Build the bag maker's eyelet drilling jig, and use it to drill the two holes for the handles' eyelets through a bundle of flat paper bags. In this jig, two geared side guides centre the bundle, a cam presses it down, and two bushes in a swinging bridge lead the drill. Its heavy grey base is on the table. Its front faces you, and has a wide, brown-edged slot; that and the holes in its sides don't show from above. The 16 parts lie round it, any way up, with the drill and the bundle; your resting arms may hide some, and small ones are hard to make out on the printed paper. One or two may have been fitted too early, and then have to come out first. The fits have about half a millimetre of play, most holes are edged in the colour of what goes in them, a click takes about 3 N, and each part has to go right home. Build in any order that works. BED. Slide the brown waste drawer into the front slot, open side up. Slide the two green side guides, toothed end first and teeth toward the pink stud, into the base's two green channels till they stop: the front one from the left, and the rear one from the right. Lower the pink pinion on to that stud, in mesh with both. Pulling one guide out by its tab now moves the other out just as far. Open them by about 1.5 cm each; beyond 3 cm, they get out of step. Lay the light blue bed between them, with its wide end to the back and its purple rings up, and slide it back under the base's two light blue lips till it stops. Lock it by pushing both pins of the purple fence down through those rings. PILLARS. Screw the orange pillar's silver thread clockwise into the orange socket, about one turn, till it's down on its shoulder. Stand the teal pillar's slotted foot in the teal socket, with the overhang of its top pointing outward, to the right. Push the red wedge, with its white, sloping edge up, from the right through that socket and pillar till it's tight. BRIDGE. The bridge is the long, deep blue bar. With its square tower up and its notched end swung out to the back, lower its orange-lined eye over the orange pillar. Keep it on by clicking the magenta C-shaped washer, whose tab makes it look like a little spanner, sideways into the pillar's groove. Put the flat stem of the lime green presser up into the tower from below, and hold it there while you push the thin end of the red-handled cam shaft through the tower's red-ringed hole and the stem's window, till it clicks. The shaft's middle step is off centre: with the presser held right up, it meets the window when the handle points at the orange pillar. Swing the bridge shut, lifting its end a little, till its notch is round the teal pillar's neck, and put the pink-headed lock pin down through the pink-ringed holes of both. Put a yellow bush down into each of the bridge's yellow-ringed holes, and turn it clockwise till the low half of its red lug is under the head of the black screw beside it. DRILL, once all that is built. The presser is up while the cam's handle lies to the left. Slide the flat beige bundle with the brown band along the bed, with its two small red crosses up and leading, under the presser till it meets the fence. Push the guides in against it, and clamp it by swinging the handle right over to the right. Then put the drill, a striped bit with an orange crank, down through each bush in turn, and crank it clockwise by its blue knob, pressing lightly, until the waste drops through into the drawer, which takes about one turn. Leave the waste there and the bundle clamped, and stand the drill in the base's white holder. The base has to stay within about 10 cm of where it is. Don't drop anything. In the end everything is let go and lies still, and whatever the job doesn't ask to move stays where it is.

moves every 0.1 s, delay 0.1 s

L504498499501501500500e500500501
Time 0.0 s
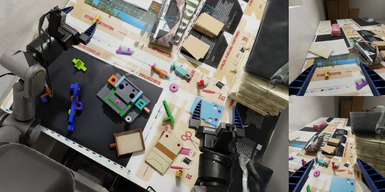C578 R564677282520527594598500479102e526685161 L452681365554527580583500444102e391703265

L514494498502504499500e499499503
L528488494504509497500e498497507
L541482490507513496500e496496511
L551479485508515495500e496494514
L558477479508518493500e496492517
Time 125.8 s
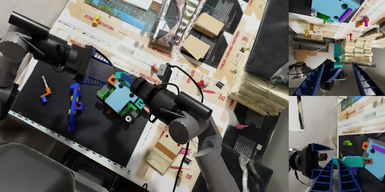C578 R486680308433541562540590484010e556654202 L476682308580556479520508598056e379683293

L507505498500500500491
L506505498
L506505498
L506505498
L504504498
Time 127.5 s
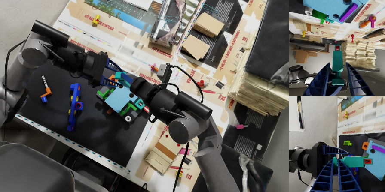C578 R486680308433541562540590484010e556654202 L487689306580556478521509597037e385686291

L505504498
L505503498
L505503499
L503502499500501500473
L501501500500501500473
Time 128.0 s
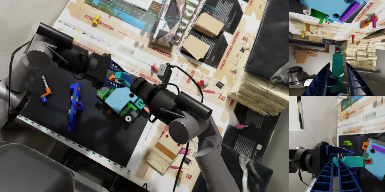C578 R486680308433541562540590484010e556654202 L489691305580556478521509597032e387686291

L500500500500500500484
L500500500500500500487
L500500500500500500487
L500500500500500500487
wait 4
R500500500500499500514
R500500500500500500511
R500500500500500500509
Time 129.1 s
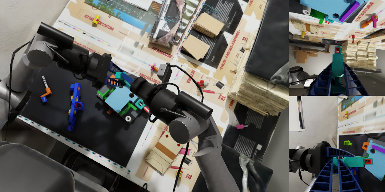C578 R486680308433541562540590484015e556654202 L489691305580555477522509597024e387686291

hold
hold
hold
R506497494
R512493488
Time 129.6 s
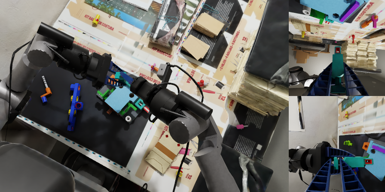C578 R486679308433541562540590484020e557654201 L489691305580555477522509597024e387686291

R521498482503498495513
R525506478506495490513
R521516482507494487507
R516522487508493486500
R511525489508492486500
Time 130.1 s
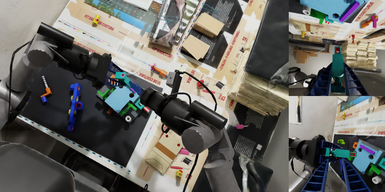C578 R495682299434545561554584496032e558652193 L489691305580555477522509597024e387686291

R511526490508492486500
R509526491508491486500
R509526491507491487500
R509526491507491487500e496513495 L504507495504505505490
R509526491508490487500e495513495 L509514490507510509490
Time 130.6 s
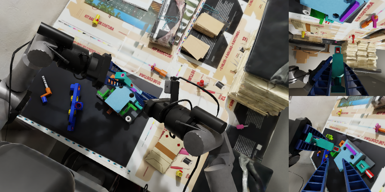C578 R500695295438553557573566519032e557655190 L489692304579557477523508597024e388686291

R508525492508490488500 L512515487508512510490
R509526492507490487500 L513515487508512509490
R508527491507490487500 L513515487508513509490
R508527490507490487500 L512516487508513510490
R508528490506489488500 L512516488507513510490
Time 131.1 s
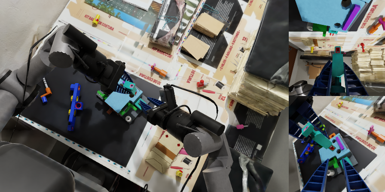C578 R505707291441560554581541542032e555659188 L495700298562573471542500591024e398679296

R508527490506488488500 L512517488507513509490
R508528491507489488500 L512519488506514509490
R507528490507489488500 L512520487505514509490e528480505
R506526491505490490500 L509525491504510507490e519486503
R505521494504491492500 L506527495503506505490
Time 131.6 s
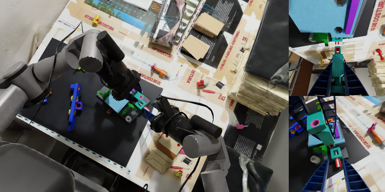C578 R509720286444566550576516563032e554662186 L500710292543584467562499578024e411672299

R503517495503493493500 L503526496501504503490
R501512496502496496500 L503516497501503501490
R498512499501497497500e495511501 L501507499
R497513501501497497500e494513503
R496511502502497498500
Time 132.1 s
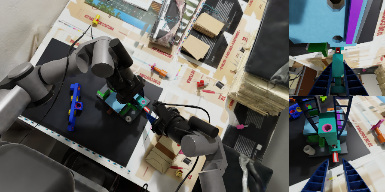C578 R510728285446570548570505571032e553665187 L502719291538586467567500574024e415672298

R498509502
R498509501500499499500 Le498495504
R498509501501498498500 Le498494504
R497507502501498498500 L498501503
R497507502501498499500 L499500501
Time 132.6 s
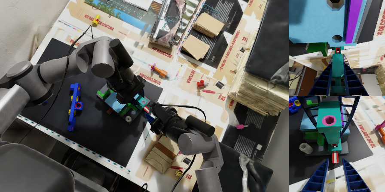C578 R509732286447570547568501574032e551668188 L502719291538586467567499574024e414671298

R498505502
R499503501
hold
hold
hold
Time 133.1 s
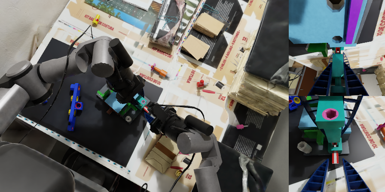C578 R509734286447571547567501574032e550669189 L502719291538586467567500574024e414671299

R497502502
R496503503
R496504504
R497504504
R497504503
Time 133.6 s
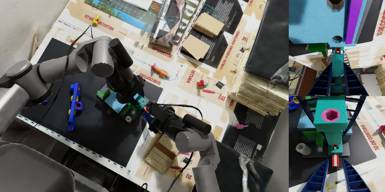C578 R508735287447570547566500575032e550670190 L502719291538586467567500574024e414671299

R497504502
R499502501500500500475
R500501501500500500475
R500500501500500500486
R500500500500500500492
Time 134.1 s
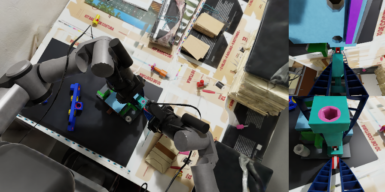C578 R507736288447570547566500575016e549671190 L502719291538586467567500574024e414671299

R500500500500500500492
R500500500500500500492
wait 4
R504500497
R508499493
R511499491
R510500492
R508500493
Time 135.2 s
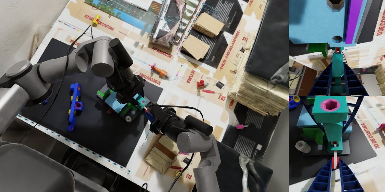C578 R509736286446570547566500575015e550670189 L502719291538586467567500574024e414671299

R505501495
R505501496
R506500495
R508500494
R507500494
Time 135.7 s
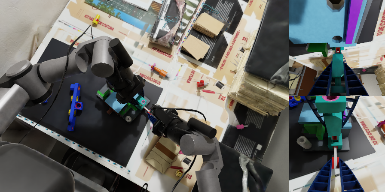C578 R511736284446570547566500575015e550669187 L502719291538586467567500574024e414671299

R504501496
R503501498
R502500499
hold
hold
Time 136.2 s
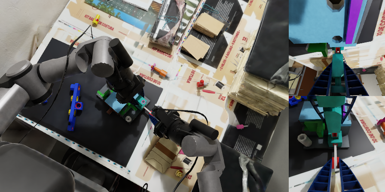C578 R512736283446570547566500575015e550669186 L502719291538586467567500574024e414671299

hold
L500501500
L501503500500500501490
L500504500
L501504499
L500504499
L500504499
L500504499
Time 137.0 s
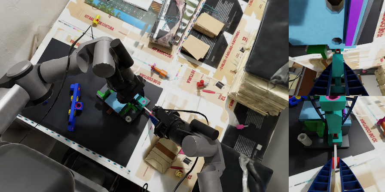C578 R513736283447570547566500575016e550669186 L502720291537587467567500575024e414671298

L500505499
L499505499
L499503500
L499502500
L499502500
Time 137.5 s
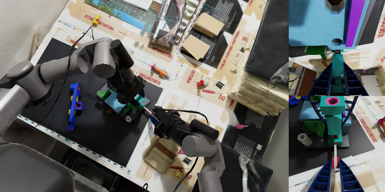C578 R513736283447570547566500575016e550669186 L502721291537587467567500574024e414671298

L499502500
L499502500
L499502500
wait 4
L500505501
L500508501
L499507500
L499506500
L500507501
L500508501
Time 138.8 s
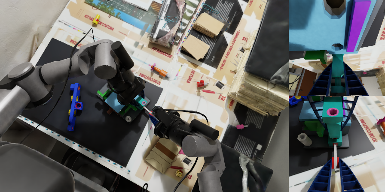C578 R513736283447570547566500575016e550669186 L502724291537587466567500574024e414673297

L500505501
L499504501
L500505501
L500504501
hold
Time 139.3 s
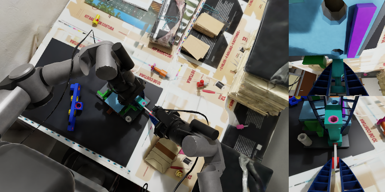C578 R513736283447570547566500575016e550669186 L502726291537587466567500574024e414673297

hold
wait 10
L500501500500500500515
L500500500500500500515
L497491502500500500512
L494481505
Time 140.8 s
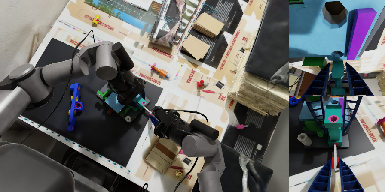C578 R513736283447570547566500575016e550669186 L501727291536587467567501574037e414673297

R498500501499500499490 L488476515500497501500
R496500503 L482477521500495503500
R495500504499500498490 L480478523500494504500
R494500505 L480481523500492505500
R494499506500499498490 L479484524500491506500
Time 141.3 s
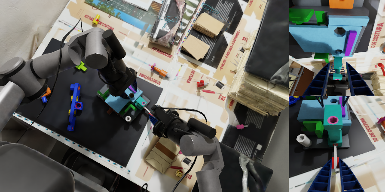C578 R512736283448572546567501574016e551668187 L492718300533589469561505579037e409668301

R493499506 L478485525501491506500
R495499504 L487489516501494503500e490483510
R494500505 L486490516500494503500e489481510
R493500506 L480490521501493506500
R491500508 L476488526501491507500
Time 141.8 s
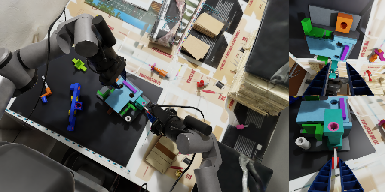C578 R510736285449573545567500574015e551669189 L482713310528592474549510587037e404661306

R494500505 L486490516501494504500
R494500505 L486490516501493503500
R493500505 L481489521501491505500e489480507
R492500506 L477487526502490506500e487475508
R494500505 L486491518502494504500
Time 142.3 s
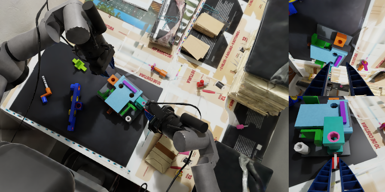C578 R508736287449573546567500574015e550670191 L472709321521595479534513593037e400655309

R496500504 L486491516501494503500
R497501503 L480490520501492504500
R496501503 L476488525502490505500
R497500502 L486491516502493503500e494481503
R497500503 L486491516502493503500e494479503
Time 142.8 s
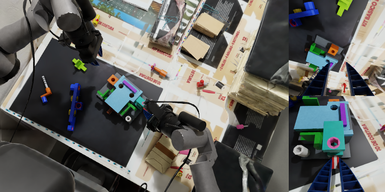C578 R506736288449573545567500574015e550670192 L462705331516597484520513597037e396648310

R496500504 L480489522502491505500
R495500504 L478488525502490505500
R495500504 L487491516502494503500
R496500503 L489493513502495503500
R496500503 L489493512502495502500e497486500
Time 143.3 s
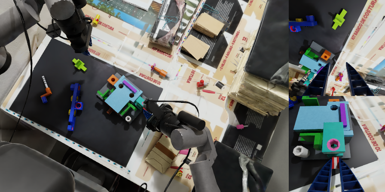C578 R506736288449573545567500574015e550670192 L453702340510599489506511599037e394641311

R496501503 L490493512502495502500e496484500
R496500503 L491494511501496502500
R496500503 L495495508501497501500
R496500503 L496495505501497500500
R496500503 L497496505501498500500
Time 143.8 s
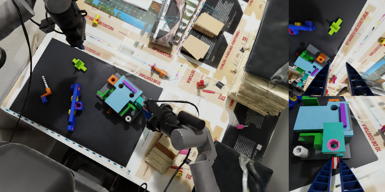C578 R506736288449574545567500574015e550670192 L448700345506599491498509600037e394636311

R496500503 L497496505501498500500
R496500503 L497496504501498501500e500489500
R496500503 L497496504e500488500
R496500503 L498496504
R496500503 L501497502
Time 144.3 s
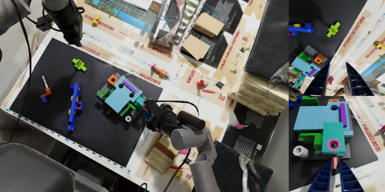C578 R506736288449574545567500574015e550670192 L445699348505600493495507600037e393634311

R496500503 L502498500
R496500503 L503498499
R496500503 L503499499
R496500503 L503499499
R496500503 L502499500
R496500503
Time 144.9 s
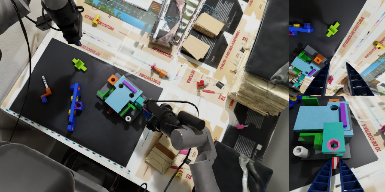C578 R506736288449574545567500574015e550670192 L445698348505600493495507600037e393633311

R496500503
R496500503
R496500503
R496500503
R496500503
R496500503
R498500502500500500516
R500500500500500500516
R504493495500500500512
R509486490
R510469491500500498495
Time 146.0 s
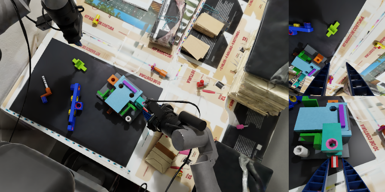C578 R508734288450573546567500574030e551668192 L446698348505600493495507600037e393633311

R510455494500500496495
R505444501500499495500
R502442507500499494500
R499442512501499492500
R499442514501499491500
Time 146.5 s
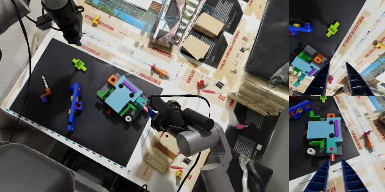C578 R512710287456578545569497573026e556655193 L446698348505600493495507600037e393633311

R500450521500500486500
R500458528499501481500
R496473530498500480500
R496482531498500480500
R496493530496500481500
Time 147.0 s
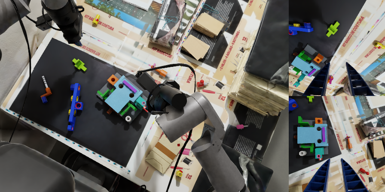C578 R514691299482588544568479570026e555644214 L446698348505600493495507600037e393633311

R496497530496500481500
R497502530495500480500
R497505529494500480500
R497514528494501481500
R498521527494501481500e459486539
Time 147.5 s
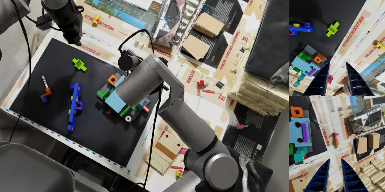C578 R515691315514592537560462570026e542638239 L446698348505600493495507600037e393633311

R497516515495500488500e474485523
R500518512497500491500
R501528512497500491500
R498538511496500491500
R498524506497500494500
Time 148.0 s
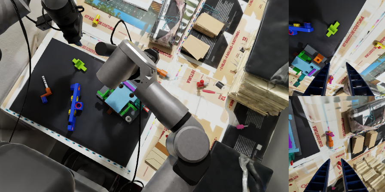C578 R515702324533589531553455572026e529637251 L446698348505600493495507600037e393633311

R499525503497500496500
R500532505498500496500e485509507
R500538503497499495500e483512507
R501526501498499496500
R501521502498500497500
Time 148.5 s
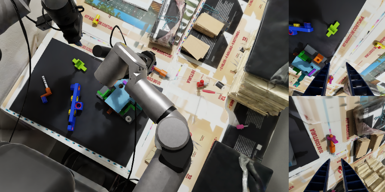C578 R515715327539587528550454573026e521642255 L446698348505600493495507600037e393633311

R503521502
R502520501
R502517501
R501514501499499498500
R501511500
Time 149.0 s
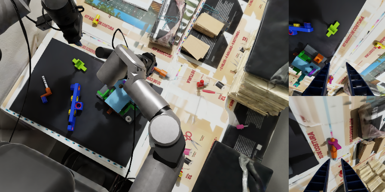C578 R516723329541587527550453573026e517646256 L446698348505600493495507600037e393633311

R500510499
R501510500
R500510500
R500509500498499499500
R500507499
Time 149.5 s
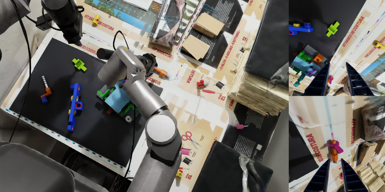C578 R517727330542587527550453573026e515648256 L446698348505600493495507600037e393633311

R499504498
R499503498
R499503498
R499503498
R499502498
R498501499
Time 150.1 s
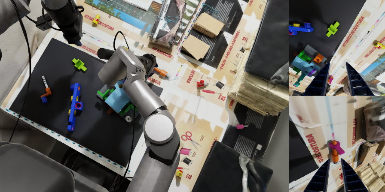C578 R517728329542587526549453574026e514649256 L446698348505600493495507600037e393633311

hold
hold
hold
hold
R505509503
R508516505
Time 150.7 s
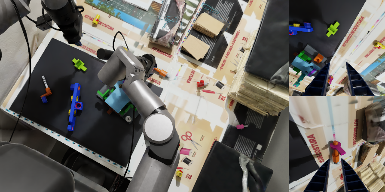C578 R517729330542587527548454574026e514649256 L446698348505600493495507600037e393633311

R509518504500501499500
R505511503
R503509503
R504508503
R505509502
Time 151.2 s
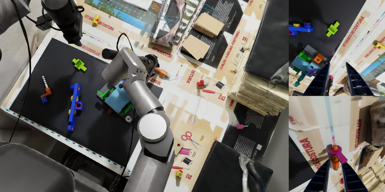C578 R520735331543586526548453574026e510652257 L446698348505600493495507600037e393633311

R504507502
R503507502
R502506501
R503506501
R503505502
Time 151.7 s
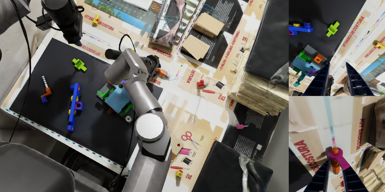C578 R521738332543586526549453574026e509654257 L446698348505600493495507600037e393633311

R502503501500501500475
R500502500500501500475
R499501500500500501487
R499501500500500501488
R500501500500500501488
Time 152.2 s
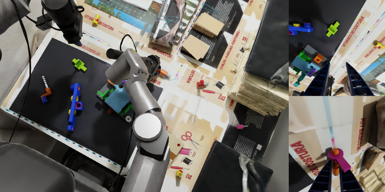C578 R522739333543586526549453574014e508655257 L446698348505600493495507600037e393633311

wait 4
R499493500
R499485500
R499469498500501501490
R499457497499501502490
R494459491496502507490
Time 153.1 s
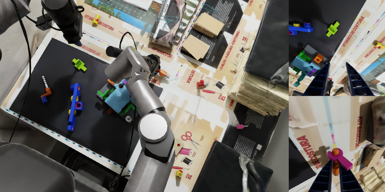C578 R521733331541588524551456574014e512651256 L446698348505600493495507600037e393633311

R488466484494503511490
R487473481493505513490
R488478480492505513490
R488481480492505512490
R489482480492505512490
